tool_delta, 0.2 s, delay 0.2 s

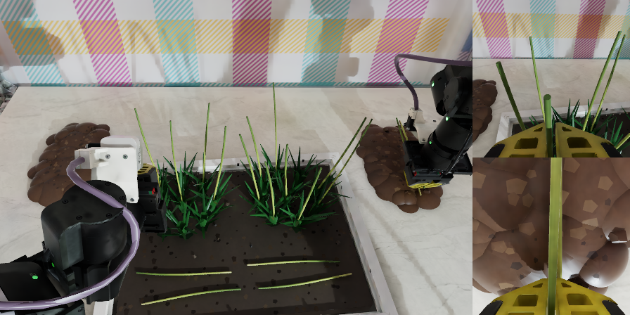R 341 554 451, -1 99 15, 100 1 -2, 2. L -136 408 354, 5 20 98, 100 -4 -5, 5. Camera 585, 0 73 68, 100 0 0

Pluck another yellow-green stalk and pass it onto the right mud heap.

R507502503500504500518 L503497501502501500496
